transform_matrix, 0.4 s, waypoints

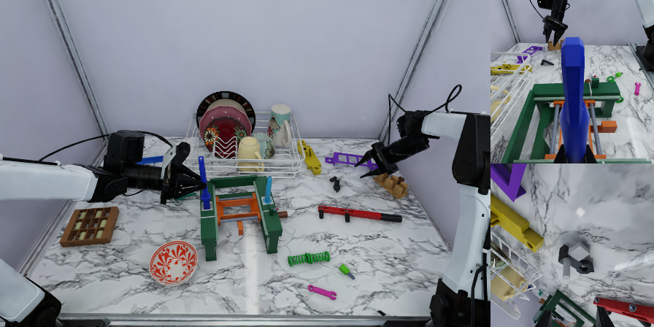R 458 -373 91, 21 60 -77, -74 -42 -53, 34. L 284 112 191, 14 -95 -27, -99 -14 -1, 13. Camera -186 11 652, 77 -1 -64, 0 -100 2
right matrix: 0.635 -0.743 0.213 0.458 -0.686 -0.415 0.598 -0.373 -0.356 -0.525 -0.773 0.091; gripper: 0.034
left matrix: 0.030 -0.990 0.137 0.284 -0.271 -0.140 -0.952 0.112 0.962 -0.008 -0.272 0.191; gripper: 0.013

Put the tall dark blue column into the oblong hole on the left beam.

right gripper: 0.035
left matrix: 0.040 -0.990 0.135 0.283 -0.276 -0.141 -0.951 0.112 0.960 0.001 -0.279 0.175; gripper: 0.000
